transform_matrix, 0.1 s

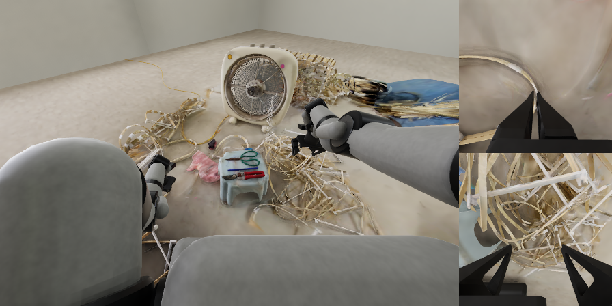R 592 -285 187, 8 0 -100, 3 -100 0, 89. L 503 370 17, 11 -2 -99, -19 -98 0, 5. Base. Camera 65 60 733, 70 0 -72, 0 -100 0
right matrix: 0.997 0.027 0.076 0.592 0.027 -1.000 0.003 -0.285 0.076 -0.001 -0.997 0.187; gripper: 0.089
left matrix: 0.974 -0.194 0.113 0.503 -0.193 -0.981 -0.025 0.370 0.115 0.003 -0.993 0.017; gripper: 0.005
base: 0.000 0.000 0.000

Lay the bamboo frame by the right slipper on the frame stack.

right matrix: 0.997 0.027 0.076 0.592 0.026 -1.000 0.004 -0.285 0.076 -0.002 -0.997 0.187
left matrix: 0.974 -0.196 0.115 0.505 -0.195 -0.981 -0.021 0.369 0.117 -0.002 -0.993 0.019; gripper: 0.000
